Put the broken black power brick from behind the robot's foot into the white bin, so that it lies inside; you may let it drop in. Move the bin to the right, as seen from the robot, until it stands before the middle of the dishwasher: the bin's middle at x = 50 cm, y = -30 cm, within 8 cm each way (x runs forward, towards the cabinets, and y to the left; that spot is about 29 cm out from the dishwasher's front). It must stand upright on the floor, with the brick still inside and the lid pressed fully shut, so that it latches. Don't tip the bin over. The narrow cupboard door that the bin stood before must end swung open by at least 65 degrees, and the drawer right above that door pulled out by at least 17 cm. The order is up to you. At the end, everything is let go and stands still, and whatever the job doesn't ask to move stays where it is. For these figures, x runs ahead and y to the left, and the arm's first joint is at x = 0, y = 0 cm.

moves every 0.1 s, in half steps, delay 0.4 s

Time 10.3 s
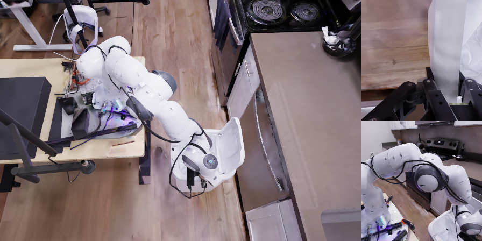C563 R540842326499600500502500600030e477691373

R502496503
R502496503
R502496503
R502496503
R501498502
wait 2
R501496502499500498540
R501496502499500498540
R501472502502502499540
R490456507504504502540
R480434514508506504540
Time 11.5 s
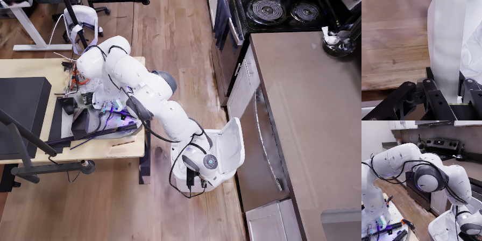C563 R540842326499600500502500600030e477690373

R469418522509510506532
R448398531513518505523
R430384539518524505514
R397372552525538505505
R371364560528548505500
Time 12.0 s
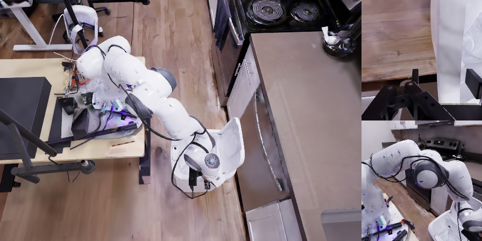C563 R545831323505600499506501600074e475683373

R346368570531556506500
R332372577532560507500
R322384584530564508500
R318394589530566511500
R317402590530568511500
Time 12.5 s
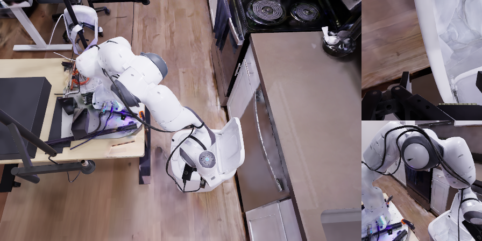C563 R536807325509599508532489594088e465662375

R319408591528568512500
R321412589526568513500
R324416587526570513500
R326420586524570513500
R327422583524570513500
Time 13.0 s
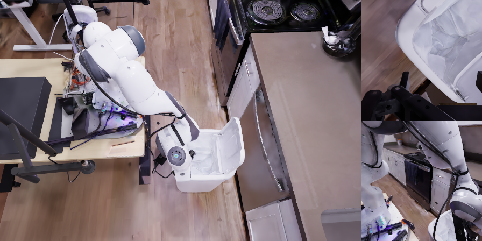C563 R509787334515597520569475568088e447639384

R327426583524570513500
R331428583522570511500
R335432582522572511500
R340434581524572510500
R346438580523572509500
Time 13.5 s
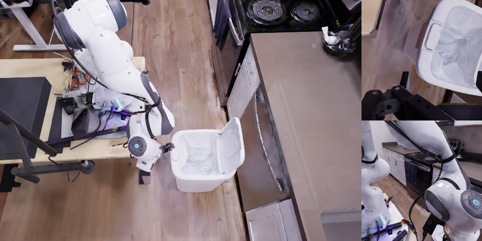C563 R479772344520594526593473526088e433625402

R348440578523570509500
R348444578524570510500
R348446578524570510500
R350452579524570510500
R352456578524570510500
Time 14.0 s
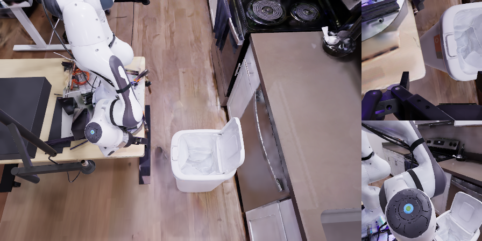C563 R450761354530592527594477476088e422619423

R356462580523570509500
R358466583523570509500
R362472585522570507500
R364478589521570505500
R369486593518572502500
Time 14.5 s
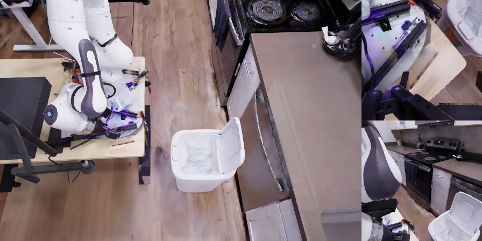C563 R422752364539589522573485433088e419620442

R373494597517572500500
R376504602516572501500
R380510605514572500500
R385520608514572500500
R388526609514574500500
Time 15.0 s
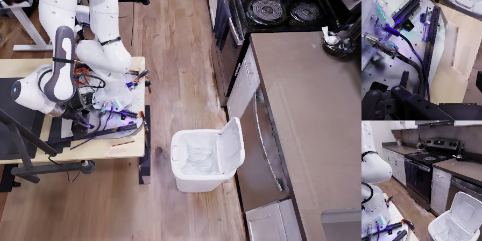C563 R396748376546588509533492406088e423622452

R386534610513574501500
R386542613514574500500
R386550620516572501500
R388554626517572500500
R393554627519568499500
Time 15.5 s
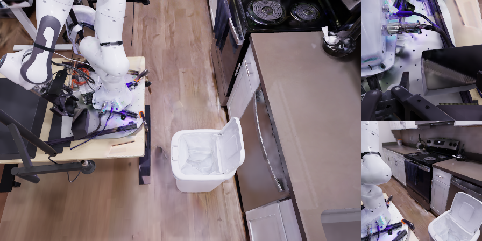C563 R374751392546588487484494401088e426623454

R400554623518566497500
R415548610516558499500
R427544599515552497500
R445536582515540497500
R457528568512530496500
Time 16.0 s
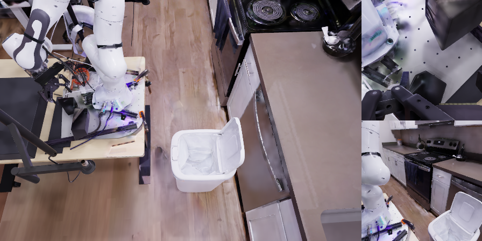C563 R355758410534589469441495420088e423622451

R474520550512518496500
R485514537509510496500
R492510527509504496500
R495508525507502495500
R494508523507502495500
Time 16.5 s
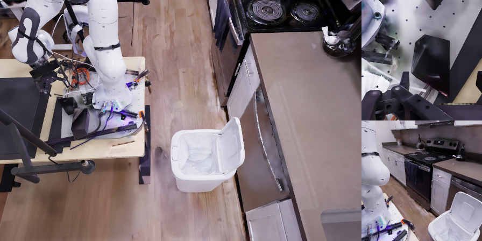C563 R345763421524590465422496437088e417621447

R494508523507502495500
R498508521507500495500
R499506516505500497500
R501502509
R502500503
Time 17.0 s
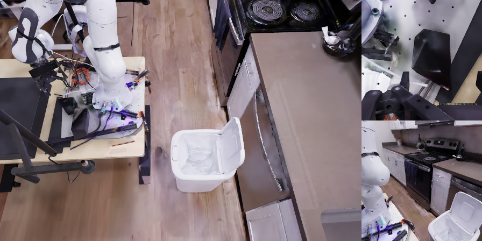C563 R344764423524591466421497439088e415621446

R503498501
R504496499
R503496498
R503496498
R503496498
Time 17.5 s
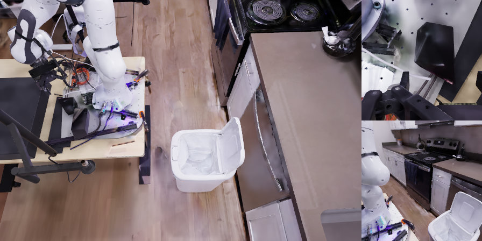C563 R343765425524591468420500439088e413620444

R502496499
hold
R501496497
R501496497
R501498497
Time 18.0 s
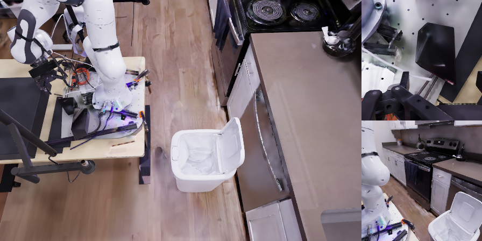C563 R343765425525591468421501439088e413620444

hold
hold
hold
hold
hold
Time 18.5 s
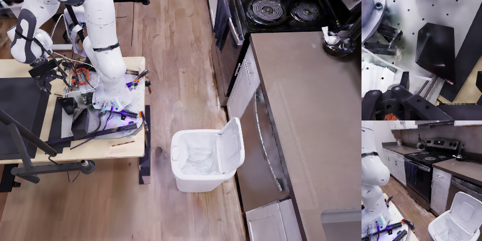C563 R343764425525591468421500439088e413620444

R508524490501500502500
R511544480504500502500
R518572470506500505500
R521596464510500508500
R522600472512498506500
R521596488515498507500
R513578505516498506500
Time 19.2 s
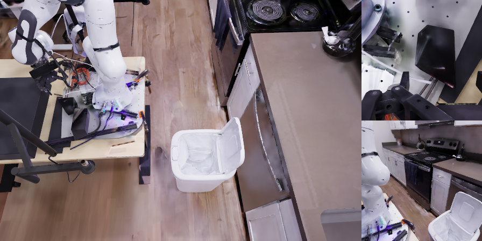C563 R345767422524591467420499439088e411621442

R505564514517496507500
R500552514515496507500
R501546512513498508500
R501544512513498508500
R502544513513498508500
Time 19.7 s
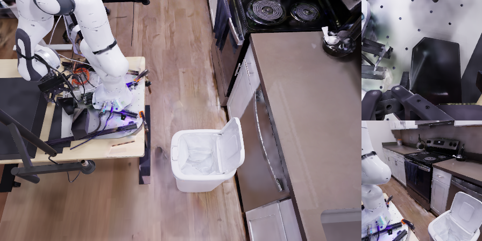C563 R349780415522593470420500440088e401621431

R505544514513496508500
R506544515513496508500
R500500500500500500500
R500500500
R495494503
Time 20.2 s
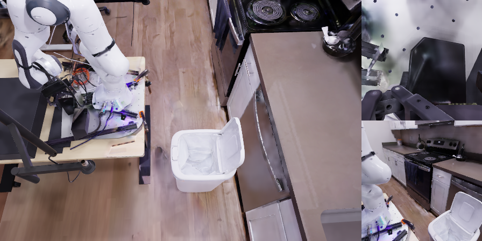C563 R349784414519594473420499440088e397622424

R497498507
R497500507e503498505
R499500506
R499500506
R500502507
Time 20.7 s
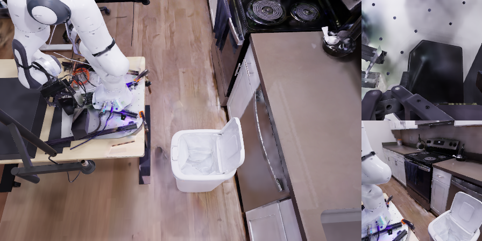C563 R349783413520594472420499440088e397622425

R500502507
R500502507
R501502504
hold
hold
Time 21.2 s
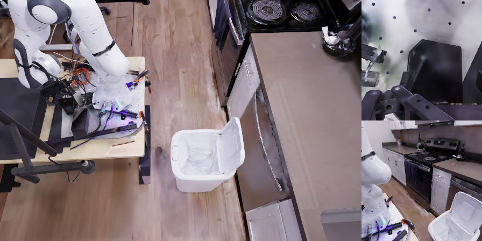C563 R349783413520594472420499440088e398622425

hold
hold
hold
hold
hold
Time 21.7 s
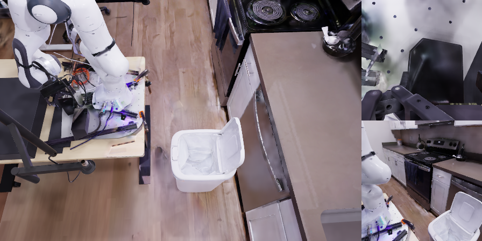C563 R349783413520594472420499440088e398622425

hold
R500494510
R500488522
R501484526499500498500
R499480527
R501484516
